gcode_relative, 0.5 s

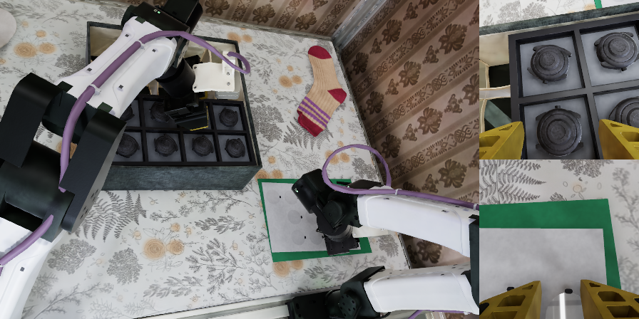R 151 -373 24, 2 -68 -73, -100 2 -5, 26. L 390 -43 132, -5 -66 -75, -99 12 -4, 49. Camera 2 197 723, 39 -41 -82, -18 -91 38

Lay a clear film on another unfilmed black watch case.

T1 G91 G1 X-4.6 Y-1.8 Z-3.9 A-0.5 B2.4 C-0.1 S25.3
T2 G91 G1 X0.0 Y0.1 Z-8.6 A0.5 B0.7 C0.2 S48.4
